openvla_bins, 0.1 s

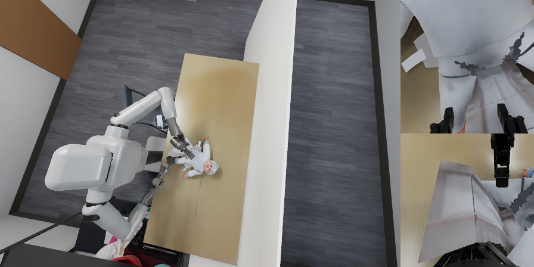R -232 192 1051, 46 -78 43, 88 48 -8, 0. L -128 126 1027, 11 27 96, -72 69 -11, 58. Camera 1166, 0 -16 -99

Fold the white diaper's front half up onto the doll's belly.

128 128 128 128 128 128 0 129 125 128 126 128 133 205
